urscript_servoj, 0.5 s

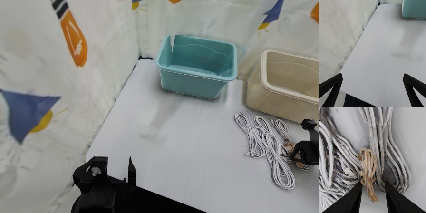R joints -56 82 113 -102 -96 -21 33, 313 -473 27, -2 0 -100, -5 -100 0, 36. L joints -49 -2 -17 131 -17 15 -27, 289 162 120, 85 7 -53, 1 -99 -12, 99. Torso joints 60. Base. Camera 218 24 557, 50 0 -86, 0 -100 0
servoj([-0.9823, 1.4273, 1.9726, -1.7828, -1.6713, -0.3717, 0.5687]) # right
rq_move(163) # right
servoj([-0.8572, -0.0399, -0.3021, 2.2951, -0.2994, 0.2695, -0.4773]) # left
rq_move(2) # left
set_torso([0.060])
set_base([0.000, 0.000, 0.0000])

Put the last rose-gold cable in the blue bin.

servoj([-0.9821, 1.4222, 1.9692, -1.7871, -1.6651, -0.3718, 0.5622]) # right
rq_move(255) # right
set_base([0.000, 0.000, -0.0011])
